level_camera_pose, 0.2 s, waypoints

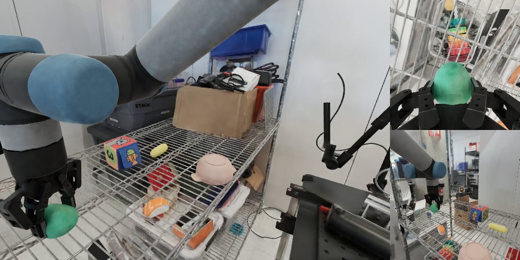R -246 292 280, 1 100 0, 21 0 98, 49. Camera 358, 2 36 93, 100 -4 0
R439573320501600500521500598049

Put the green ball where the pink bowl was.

R440576346500600500538500593008
